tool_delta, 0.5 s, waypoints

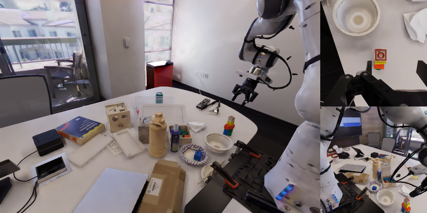R 483 419 847, -42 89 -17, -40 -1 92, 70. Camera 655, 1 47 88, 100 -2 0

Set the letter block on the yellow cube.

R512492497502504502499
